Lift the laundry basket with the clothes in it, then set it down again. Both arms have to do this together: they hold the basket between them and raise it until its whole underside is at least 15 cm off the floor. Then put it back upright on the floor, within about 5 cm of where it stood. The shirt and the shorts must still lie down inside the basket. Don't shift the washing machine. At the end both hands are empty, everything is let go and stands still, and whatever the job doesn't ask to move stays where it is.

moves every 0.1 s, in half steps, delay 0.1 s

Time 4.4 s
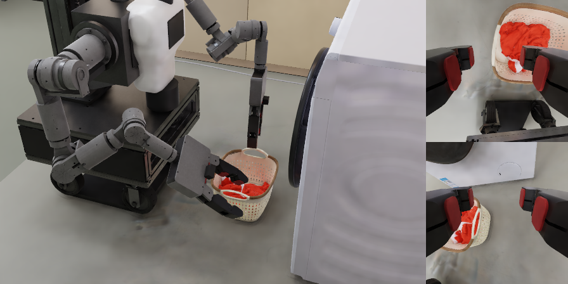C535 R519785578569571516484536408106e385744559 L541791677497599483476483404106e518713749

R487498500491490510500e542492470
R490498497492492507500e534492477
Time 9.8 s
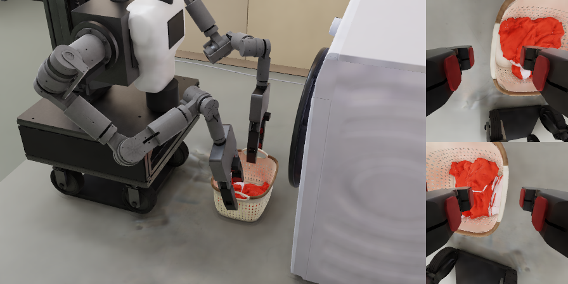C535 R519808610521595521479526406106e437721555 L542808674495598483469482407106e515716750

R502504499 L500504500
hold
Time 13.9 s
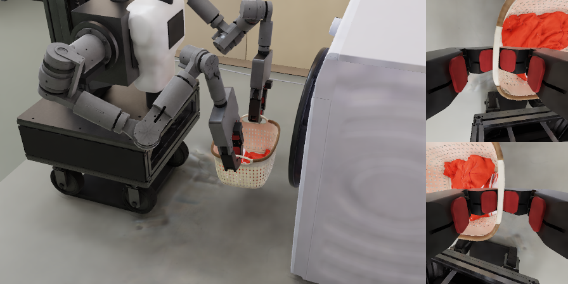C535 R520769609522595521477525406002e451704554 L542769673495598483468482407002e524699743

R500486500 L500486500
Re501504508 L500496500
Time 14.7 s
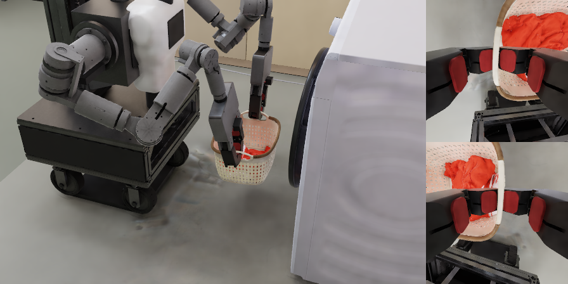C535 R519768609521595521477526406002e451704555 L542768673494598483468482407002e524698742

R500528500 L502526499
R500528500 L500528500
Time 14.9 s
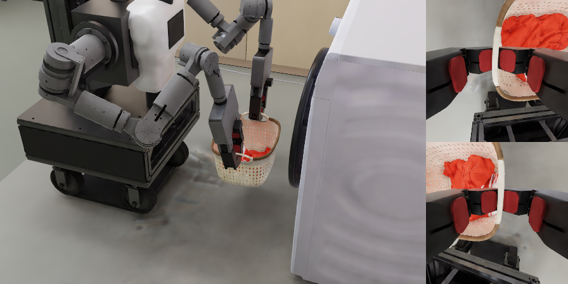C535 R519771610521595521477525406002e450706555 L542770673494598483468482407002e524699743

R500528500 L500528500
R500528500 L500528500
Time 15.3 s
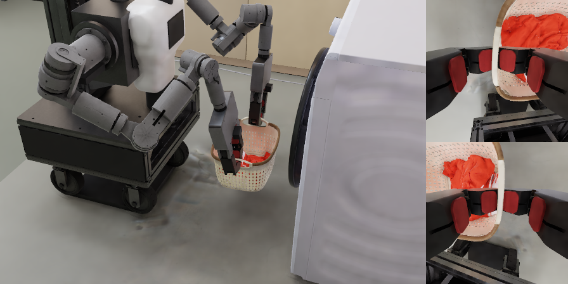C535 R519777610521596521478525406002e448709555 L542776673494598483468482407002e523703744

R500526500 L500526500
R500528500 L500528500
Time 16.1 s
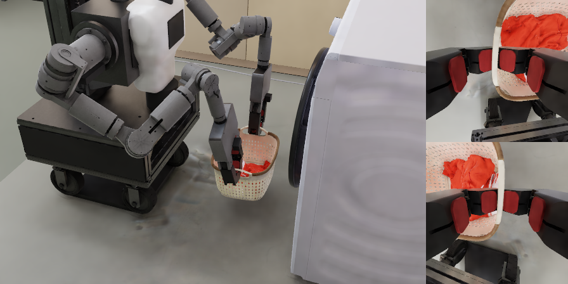C535 R519788610521595521478526406002e444714555 L542787673494598483468482407002e520708746

R500528500 L500528500
R500528500 L500526500
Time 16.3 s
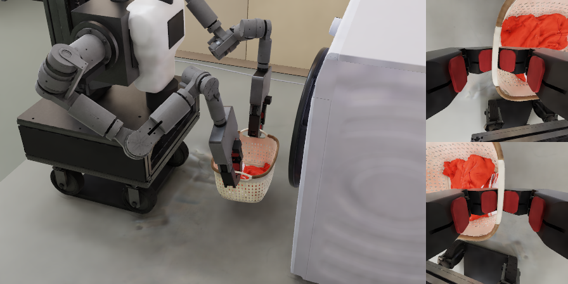C535 R519791610521595521478526406002e443716555 L542790673495598483468482407002e519710747

R500528500 L500526500
R500528500 L500528500
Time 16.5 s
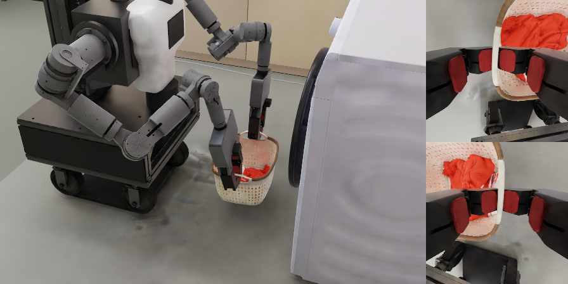C535 R519794610521595521478526406002e442717555 L541793673494598483468482407002e519711748

R500526500 L500526500
R500526500 L500524500
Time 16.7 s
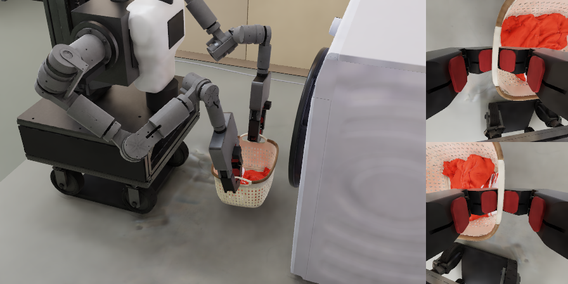C535 R519797610521595521478526406002e441718555 L541796673494598483468482407002e518712748

R500526500 L500526500
R500528500 L500528500
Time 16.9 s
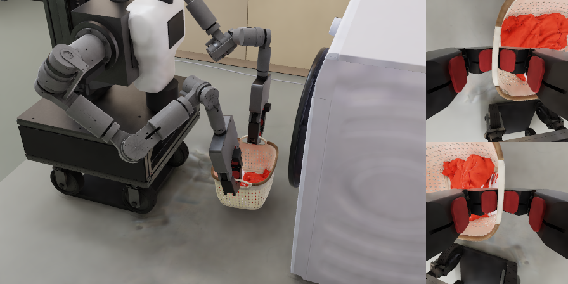C535 R519800610521595521478526406002e440719555 L541798673494598483468482407002e517713748

R500528500 L500528500
R502528499 L501528502
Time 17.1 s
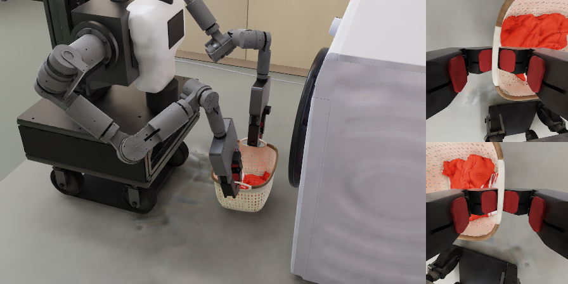C535 R519803610521595521478526406002e439720555 L541801673494598483468482407002e517714749

R502528499 L500526500
R500526500 L498524501
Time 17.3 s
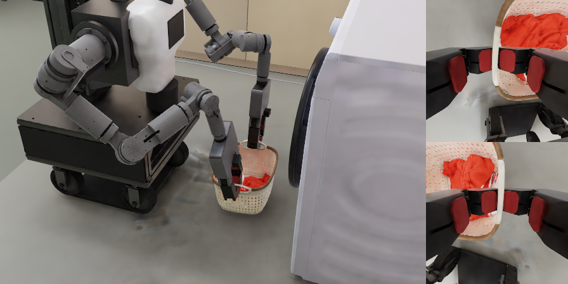C535 R520806610521595521478526406002e438721555 L542804673494598483468482407002e516715749

R500520500 L500520500
R500516500 L501518502
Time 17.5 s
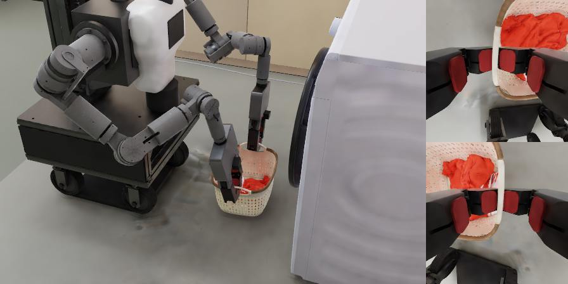C535 R519808610521595521478526406002e437722555 L541807673494598483468482407002e515716749

R500512500 L501514502
R500508500 L500510500
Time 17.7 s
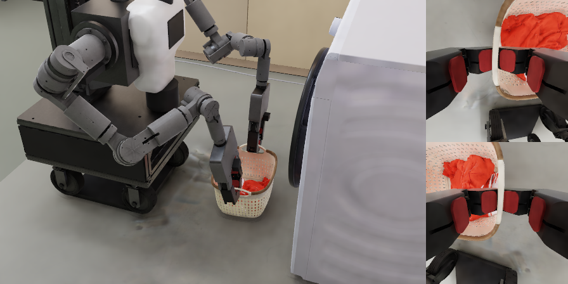C535 R519809610521595521478526406002e437722555 L541809674494598483468482407002e515717750

R500504500500500500540 L499504498500500500540
R500502500500500500540 L500500500500500500540
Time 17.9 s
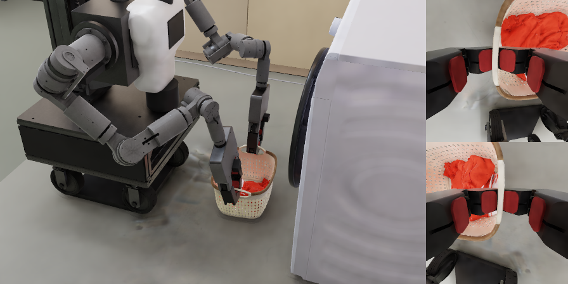C535 R519810610521595521478526406007e437722555 L541809674494598483468482407008e515717750

R500500500500500500540 L501500502500500500540
R500500500500500500540e501496491 L500500500500500500540
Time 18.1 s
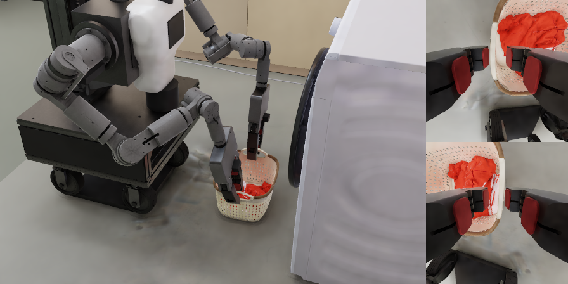C535 R520810609522595521478526406043e437722555 L541809674494598483468482407047e515717750

R500500500500500500540 L499500498500500500540
R499500498500500500530 L500500500500500500530
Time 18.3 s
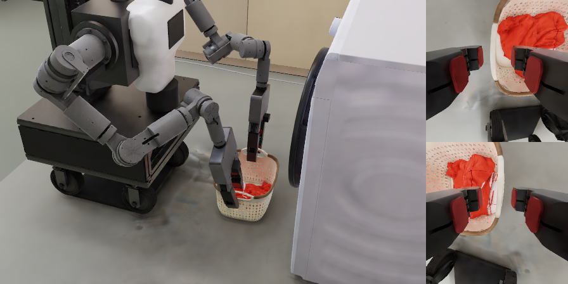C535 R519811610521595521478526406084e437722555 L541809674494598483468482407089e515717750

R500500500500500500530 L501500502500500500518
R501500502500500500506 L500500500500500500506
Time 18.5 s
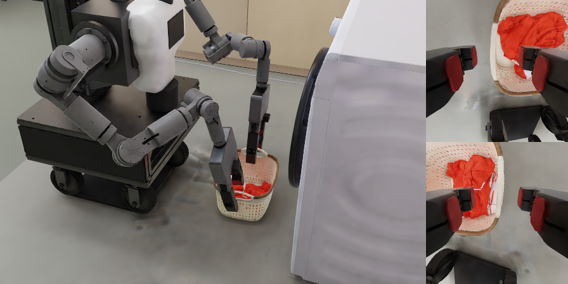C535 R519810610521595521478526406106e437722555 L541809674494598483468482407106e515717750

hold
hold
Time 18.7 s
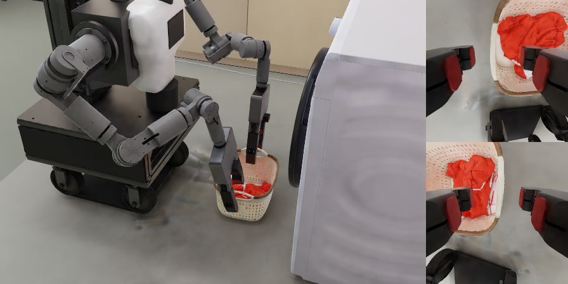C535 R519810610521595521478526406106e437722555 L541809674494598483468482407106e515717750

hold
R497478497 L501476504
R495454493 L501452504
R493426492 L504426505
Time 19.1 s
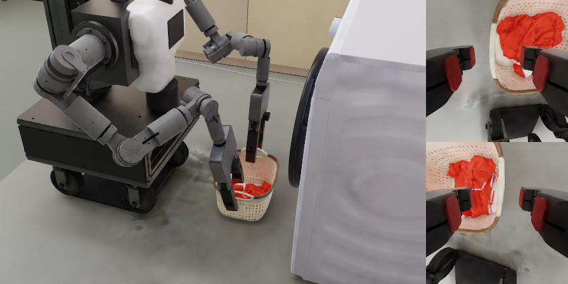C535 R519806609521595521478526406106e438720554 L541805674494598483468482407106e516715750

R490408489 L503408509
R492416490 L503416508
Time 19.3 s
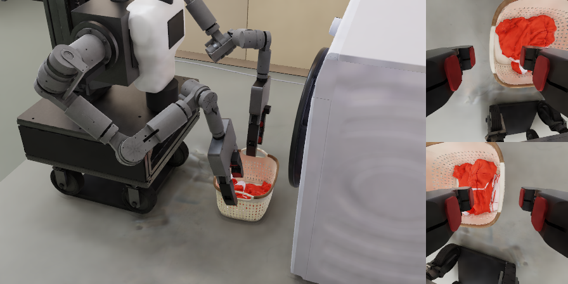C535 R518796608521595521478526406106e440718552 L542795675494598483468482407106e518712749

R493430492 L502430506
R494462496 L501462504
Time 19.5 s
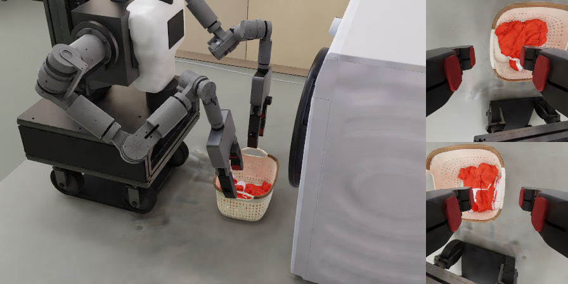C535 R517788607521595521478526406106e442715551 L542787676494598483468482407106e520709748

R499492498 L500490500
hold
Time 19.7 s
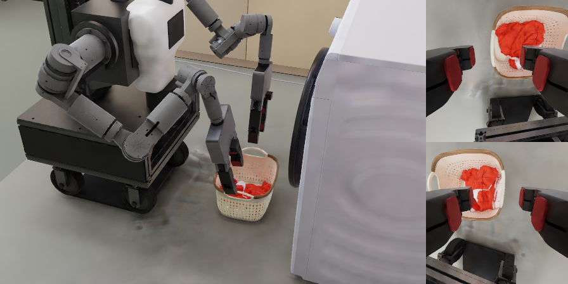C535 R517786607522595521478526406106e442714551 L543785676495598483468482407106e521708748

hold
hold
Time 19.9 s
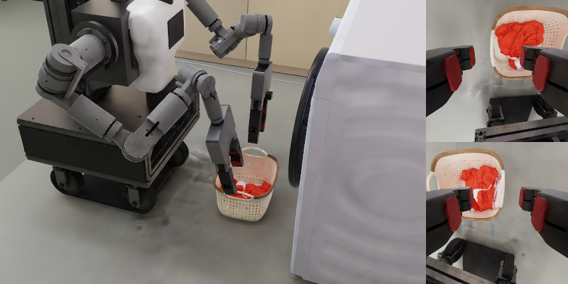C535 R517786607522595521478526406106e442714551 L543785676495598483468482407106e521708748

hold
hold
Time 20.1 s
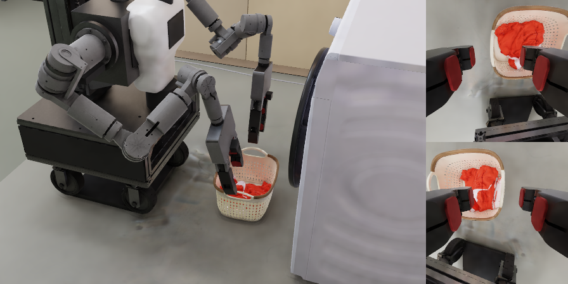C535 R517786607522595521478526406106e442714551 L543785676495598483468482407106e521708748

hold
hold
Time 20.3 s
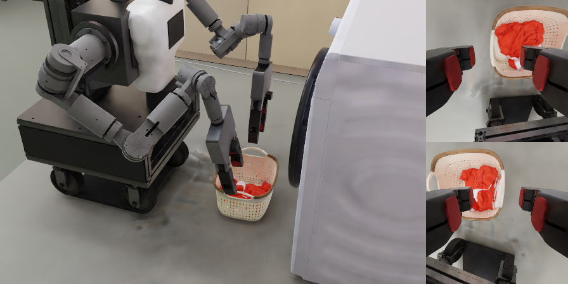C535 R517786607522595521478526406106e442714551 L543785676495598483468482407106e521708748

hold
hold
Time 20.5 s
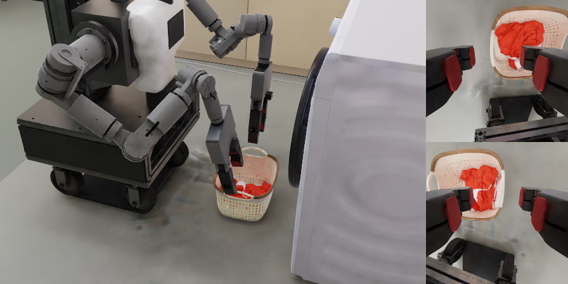C535 R517786606522595521478526406106e442714551 L543785676495598483468482407106e521708748

hold
hold
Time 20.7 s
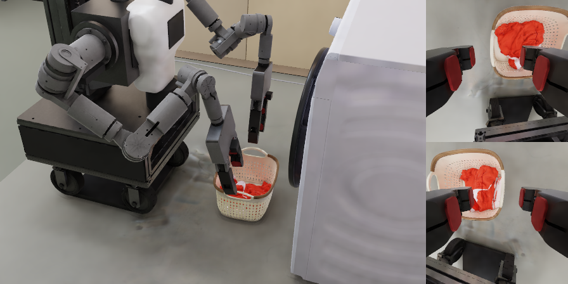C535 R517786606522595521478526406106e442714551 L543785676495598483468482407106e521708748

hold
hold
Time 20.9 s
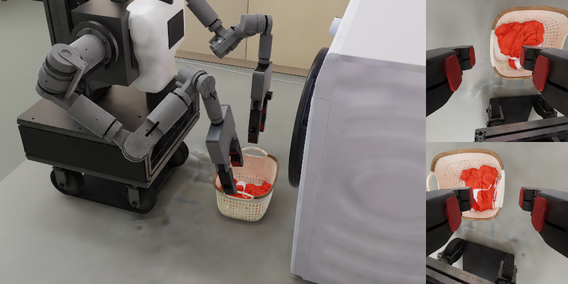C535 R517786607522595521478526406106e442714551 L543785676495598483468482407106e521708748

done
